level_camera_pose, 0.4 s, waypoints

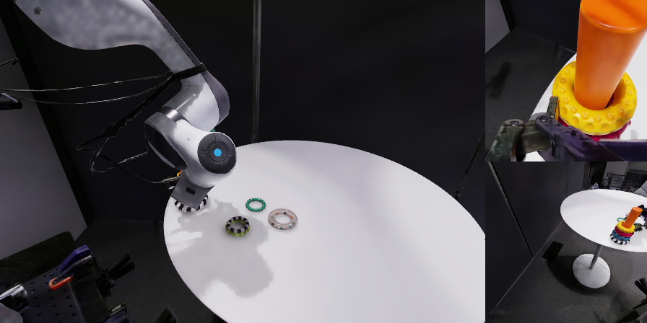R -155 397 618, -33 61 72, 91 -1 42, 88. Camera 494, -1 48 88, 100 2 0
R461599404467561572591499542088

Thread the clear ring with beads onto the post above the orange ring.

R497603385465561571590500544088
